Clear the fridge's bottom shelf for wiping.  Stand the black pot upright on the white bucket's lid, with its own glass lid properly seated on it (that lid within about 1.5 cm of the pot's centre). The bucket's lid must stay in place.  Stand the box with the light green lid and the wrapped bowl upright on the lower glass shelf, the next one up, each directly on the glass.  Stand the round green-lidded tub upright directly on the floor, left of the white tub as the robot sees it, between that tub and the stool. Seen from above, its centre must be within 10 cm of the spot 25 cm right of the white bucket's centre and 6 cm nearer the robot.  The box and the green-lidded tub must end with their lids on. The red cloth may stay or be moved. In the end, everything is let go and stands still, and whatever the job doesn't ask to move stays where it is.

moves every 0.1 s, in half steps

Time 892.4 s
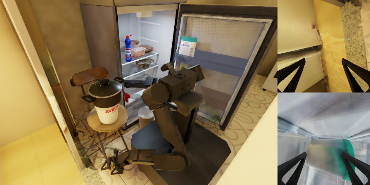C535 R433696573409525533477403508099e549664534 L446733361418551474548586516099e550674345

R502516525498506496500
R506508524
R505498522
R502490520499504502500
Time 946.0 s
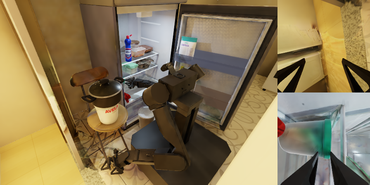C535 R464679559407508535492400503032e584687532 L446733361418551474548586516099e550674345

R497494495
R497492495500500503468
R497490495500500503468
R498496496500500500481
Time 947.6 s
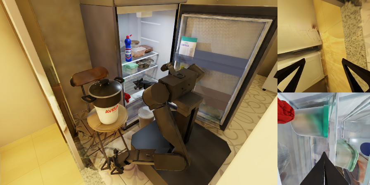C535 R487677555420507559494400505000e599696522 L446733361418551474548586516099e550674345

R573500478502512501500e551524457
R570500472500510500500e548522454
R567500470500512500500
R559496463502512501500
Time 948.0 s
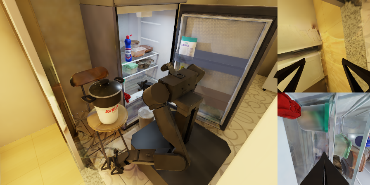C535 R498677549424507565494400504000e606700514 L446733361418551474548586516099e550674345

R553496458502512501500
R537502471500508500500
R527504468497504500500
R529500472498506499500
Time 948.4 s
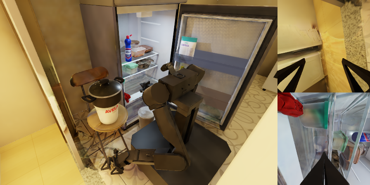C535 R503677545428507569495400504000e610701510 L446733361418551474548586516099e550674345

R530500467500504500500
R522504477
R518506484498504499500
R519502487
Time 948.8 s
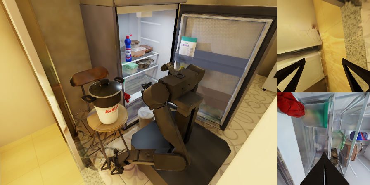C535 R506676540430506571495400504000e611702506 L446733361418551474548586516099e550674345

R518504481
R520506483497502500500
R520506485
R517504486500504500500
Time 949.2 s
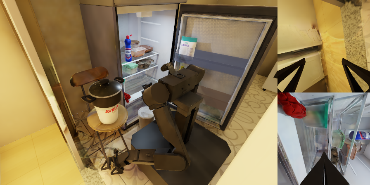C535 R508677537430507571495400505000e612703504 L446733361418551474548586516099e550674345

R516502487
R512504489
R511504496
R511504499
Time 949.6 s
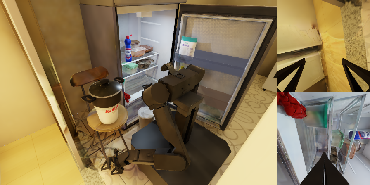C535 R509676536431506572495400504000e613703503 L446733361418551474548586516099e550674345

R511504499
R511504499
R510506500
R509504502
R507502504
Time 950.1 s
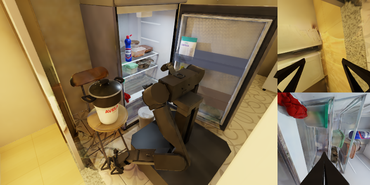C535 R509677535431507572495400505000e613704502 L446733361418551474548586516099e550674345

R505500504
hold
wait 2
R473500511500496500537
R444500521502492501537
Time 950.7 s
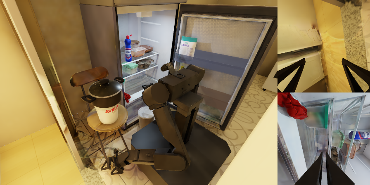C535 R508677536430507571495400505018e612703503 L446733361418551474548586516099e550674345

R433500528502490501529
R426500527502490501509
R426506527502490501500
R428508524500490500500
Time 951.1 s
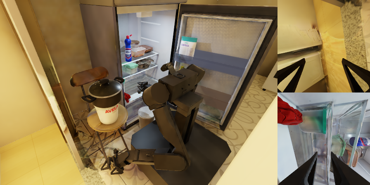C535 R497676541426504567497400502036e605702509 L446733361418551474548586516099e550674345

R425508521500488500500
R422506519500486500500
R428508521500490500500
R427504522500492500500e443488515
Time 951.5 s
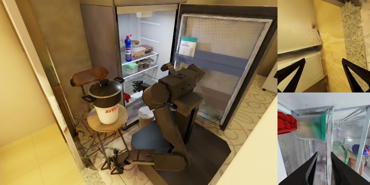C535 R483676545420502560499400501036e595699515 L446733361418551474548586516099e550674345

R429510519498490499500
R439506520498494499500
R454504524
R459502518
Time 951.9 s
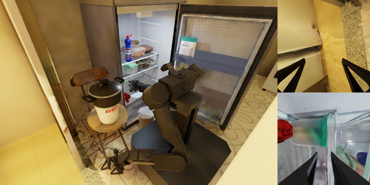C535 R474677549418502557498400501036e587697517 L446733361418551474548586516099e550674345

R461504512
R474500510
R478500508
R478498508
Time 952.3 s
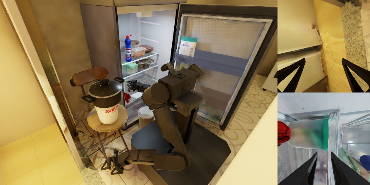C535 R470678550418503557497400501036e584696518 L446733361418551474548586516099e550674345

R475496508
R475494508
R475496508
R475498508
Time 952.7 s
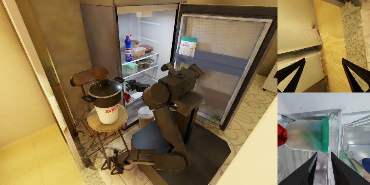C535 R467678552418503557498400501036e581695518 L446733361418551474548586516099e550674345

R481496507
R486496504
R492496501
R492496501
R492494501
R492496501
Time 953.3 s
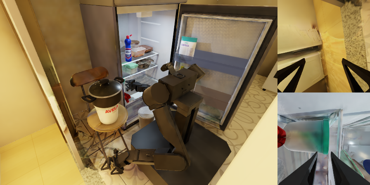C535 R466678552418503557497400501036e580695519 L446733361418551474548586516099e550674345

R494494501
R496498502
hold
hold
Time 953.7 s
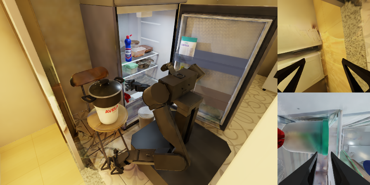C535 R465678552418503557498400501036e579694519 L446733361418551474548586516099e550674345

hold
hold
R492496504
R485494508
R486494507
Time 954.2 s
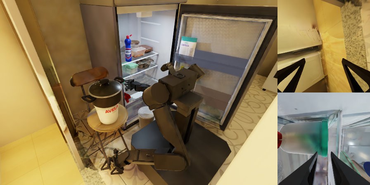C535 R464677553418503557498400501036e578694519 L446733361418551474548586516099e550674345

R491498508
R491504508
R491506508
R490502509
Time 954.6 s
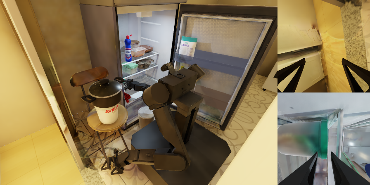C535 R461677554418502557498400501036e576693520 L446733361418551474548586516099e550674345

R490502509
R491502511e496490515
R495502506e500492513
hold
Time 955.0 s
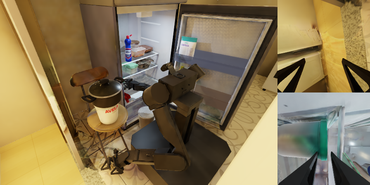C535 R460677556418503557499400502036e574692521 L446733361418551474548586516099e550674345

hold
hold
hold
hold
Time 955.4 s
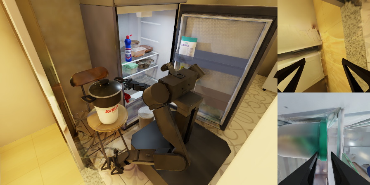C535 R459676555418502557499400502036e574691521 L446733361418551474548586516099e550674345

hold
R503502503
hold
hold
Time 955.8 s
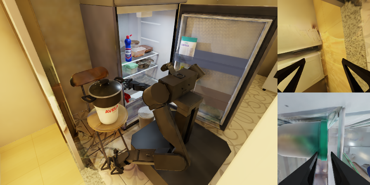C535 R460677555418502557498400502036e575691522 L446733361418551474548586516099e550674345

hold
R500498500502498501464
R499496502502498501464
R499498502500500500477
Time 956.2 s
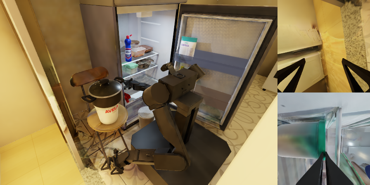C535 R459675556417501556500400500005e575691522 L446733361418551474548586516099e550674345

R499506502498500499495
R498506499
R500506500
R500506500
R500506500
R500506500
R500504500
hold
R511502506498496499496
R523504514498490499496
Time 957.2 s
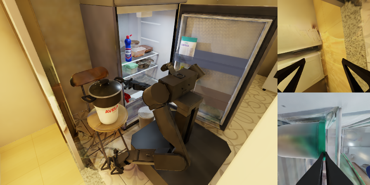C535 R459675556417501555499400501005e575691523 L446733361418551474548586516099e550674345

R539502522501488498496
R551502527503490500496
R561502530502492501496
R567506529500494500496
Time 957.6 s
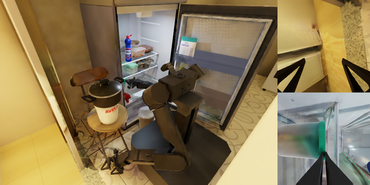C535 R467675559411501545499400501005e585690527 L446733361418551474548586516099e550674345

R570504522
R569506513
R568506499501508498496
R564506488501514498496
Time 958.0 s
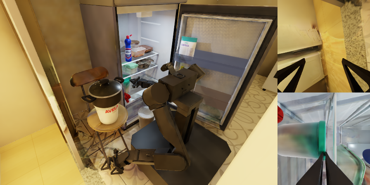C535 R478675561412501547499400501005e595692528 L446733361418551474548586516099e550674345

R562504479500518500496
R558506470500518500496
R558506465500516500496e535532448
R555506462500516500496e533530447
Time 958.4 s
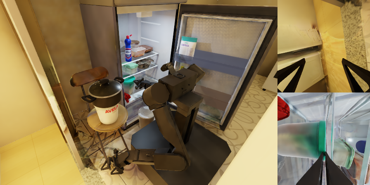C535 R489675557419500558499400500005e601696521 L446733361418551474548586516099e550674345

R553506458497516500496
R544506453498512499496
R544506450498510499496
R544506450497510500496
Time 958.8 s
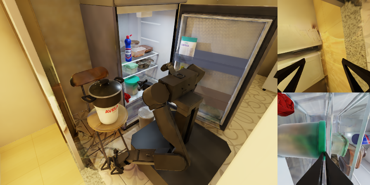C535 R498675551425501567499400500005e606700514 L446733361418551474548586516099e550674345

R542506446498508499496
R537506443498506499496
R521506455
R518506460
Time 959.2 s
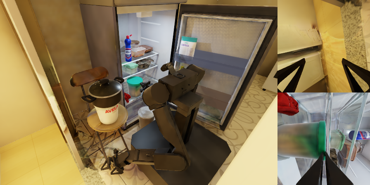C535 R504675545429501570499400500005e611702508 L446733361418551474548586516099e550674345

R518506463500500500496
R520508460498502499496e518512460
R515510466e511510465
R512506473
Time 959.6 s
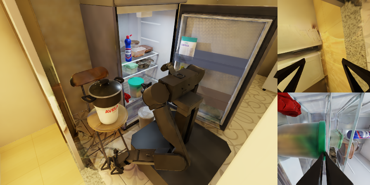C535 R507675540430500571499400500005e612703504 L446733361418551474548586516099e550674345

R512506479
R514506477498502499496
R515506476
R513506475
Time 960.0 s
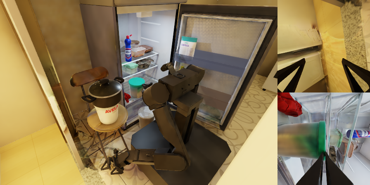C535 R509675539431501572499400500005e614703502 L446733361418551474548586516099e550674345

R512506476
R507506479
R504506485
R503506487
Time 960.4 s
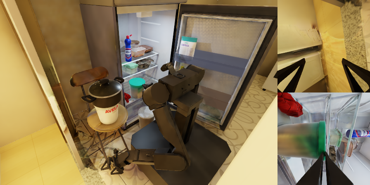C535 R510675537431501572499400500005e615704501 L446733361418551474548586516099e550674345

R503506487
R503506487
R503506487
R500506490
R501506493
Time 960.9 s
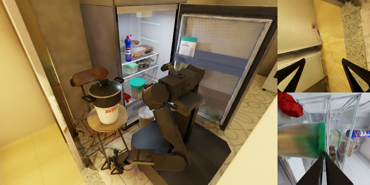C535 R510675536431501572500400500005e615704501 L446733361418551474548586516099e550674345

R499506494
R501506496
R500504497
R500504497
R500504497500500500536 L511500527501508496460
R500504497500502500536 L524498556502514491460
R500502500500502500528 L530492580503520490460
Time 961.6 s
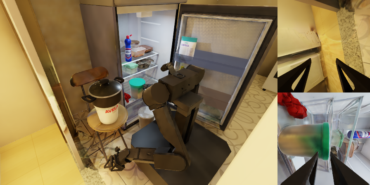C535 R510678535430503571497400502035e616704499 L448733368419554479552584514058e549674344

R498486509503502503508 L521488553501514496460
R506486502 L522490549501514496460
R512488495 L527492559501516493464
R517494488 L536492576501520493483
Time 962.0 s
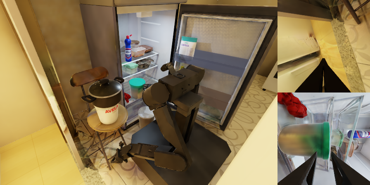C535 R511678535431503572498400501039e616704499 L452732379419558488557582508000e550673344

R514494486 L522490552503512497500
R517498483 L525492552503512497500
R518496484 L530494558503514497500
R521498481 L537492578504518495500
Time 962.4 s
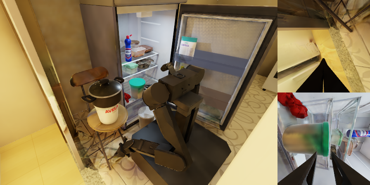C535 R513678532431502572498400502039e619704497 L456731390420559496559581503000e549673344

R517498486 L528494551504510495500
R515496510493502499500 L526492553504510498500
R515494536486504498500 L529492563504512498500
R518486554486508498500 L536492582507514498500
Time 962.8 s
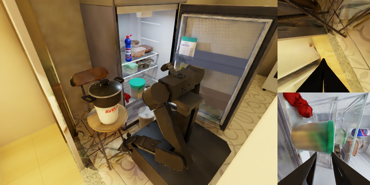C535 R516682533431512572493401510039e620704496 L461730400421561503561579499000e549674344

R515478541493506502500 L522490558506510499500
R508472538494504508500 L517490561507510501500
R508482538488504505500 L522488568506512502500
R512482551486506504500 L529488587508514499500
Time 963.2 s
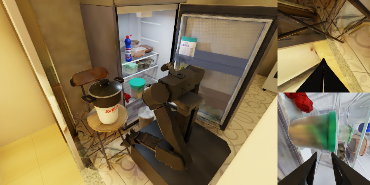C535 R517682539433518572493402518039e620704497 L465729409421561509561579495000e549676346

R508476538492504506500 L520490561508508499500
R508478538492504506500 L516486560507508504500
R506486536486502507500 L520488566507510504500
R508482550488506508500 L531488588512514502500
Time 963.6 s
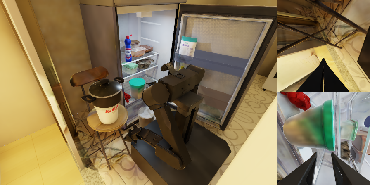C535 R519681546433524570495404529039e617704498 L470728422422560517559580493000e548680350

R505484538492504506500 L519486562509508502500
R503490537489502507500 L518486559508508499500
R502496538485498508500e482504500 L520484566509510502500
R506494552484502510500e477502502 L525480586512514505500
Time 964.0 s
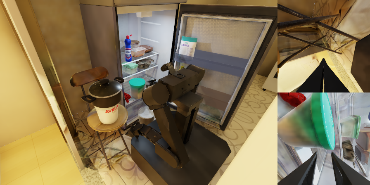C535 R519681551430528566499407537039e615704499 L473726433422558525558581491000e547684353

R505492538488504508500 L518486559509508502500
R502494535490500509500 L517484558509508502500
R498496534486496514500 L519480568509512502500
R502498548484498513500 L525478586512514502500
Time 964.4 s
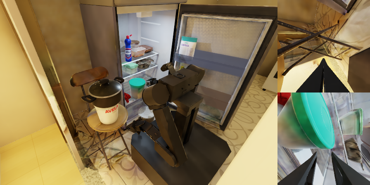C535 R519681556427529562503411545039e614704500 L477725442424557532557582490000e546687357

R502498538488500508500 L513480560510508503500
R503496534490500509500 L514480558509508502500
R497498529486494514500 L516478565509512502500
R499500536484494516500 L519470583513514503500
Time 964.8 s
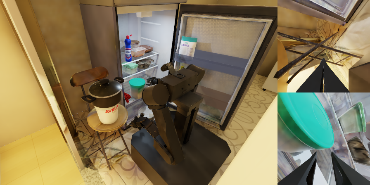C535 R518681561421529554508417556039e612704501 L480721455426553541554584489000e543692363

R502498533490498509500 L511474559510508503500
R503500528491498508500 L512474557510508503500
R496496523489492514500 L513470566510512503500
R499498533486492514500 L515464582515514504500
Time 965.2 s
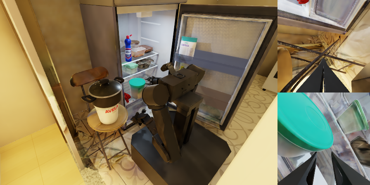C535 R516681563415526546511424564039e611704503 L482717466428549549551585489000e540696368

R504498529491498508500 L508470556513508503500
R506498531492498506500 L508472553512508502500
R499498523488492511500 L508468559510510503500
R500498531487492513500 L509456580515514504500e461528551
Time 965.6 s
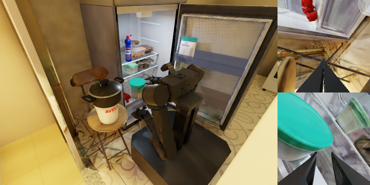C535 R515682565411524539512430570039e611703504 L483713475430545556549587491000e537700374

R504498527492498509500 L505466556510510503500e471520535
R502498523491496508500 L503470552510510503500
R499498520488492511500 L501466555512512505500
R498498527487490513500 L500456572515514507500
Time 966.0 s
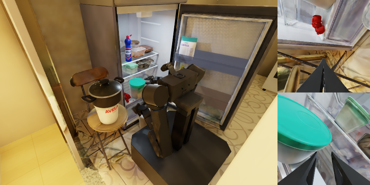C535 R513682567407520530512438578039e610702507 L484705488434537565545589495000e531703382

R502498523491494508500 L499470551509510505500
R502500523491496505500 L503478549509510502500
R499496517488492511500 L501472558510512503500
R498494524487490513500 L498460574513514506500e450514557
